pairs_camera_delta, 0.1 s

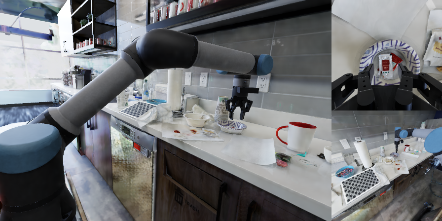R 369 31 844, -4 97 22, -100 -3 -8, 45. Camera 287, 4 -98 -22

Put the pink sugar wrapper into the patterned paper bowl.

position x=+1 y=-3 z=-3 rotation rx=+0.1 ry=+0.0 rz=-0.1 grip=+1
